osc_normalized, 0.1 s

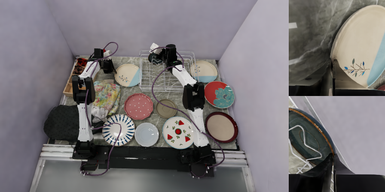R 681 -108 139, 85 37 -38, 52 -46 72, 6. L 580 236 29, 48 -43 -76, -7 -89 46, 7. Camera -126 11 985, 47 0 -88, 3 -100 2

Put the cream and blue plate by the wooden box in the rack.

[0.001, -0.001, 0.002, 0.000, 0.000, 0.000, 1.00, -0.012, 0.027, 0.089, 0.016, 0.001, -0.012, 1.00]
